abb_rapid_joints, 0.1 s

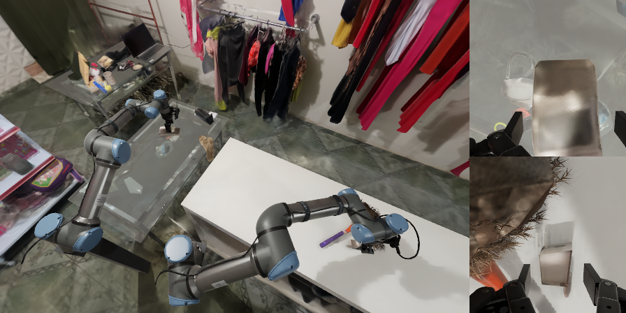R joints -158 -152 -36 -82 90 20, 195 -1151 50, 0 1 -100, -100 -1 0, 56. L joints -96 -156 -34 -80 90 73, 855 79 4, 0 0 -100, -98 -18 0, 88. Camera -160 -572 1163, 58 9 -81, 16 -99 0
T_ROB_R: MoveAbsJ [-158.1,-151.6,-36.4,-82.4,90.2,20.4], vmax, fine, tool0;
T_ROB_R: g_MoveTo 56.2;
T_ROB_L: MoveAbsJ [-96.1,-156.3,-34.0,-79.5,89.9,72.7], vmax, fine, tool0;
T_ROB_L: g_MoveTo 87.5;

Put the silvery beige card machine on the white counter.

T_ROB_R: MoveAbsJ [-158.1,-151.6,-37.4,-81.2,90.1,20.4], vmax, fine, tool0;
T_ROB_R: g_MoveTo 55.9;
T_ROB_L: MoveAbsJ [-96.4,-157.4,-33.8,-78.6,89.9,72.1], vmax, fine, tool0;
